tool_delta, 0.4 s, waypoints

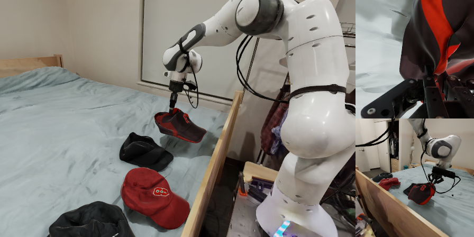R 1 391 927, -11 99 -10, -5 -11 -99, 12. Camera 573, 4 42 91, 100 -10 0

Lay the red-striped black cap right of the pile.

R566414529489502490488
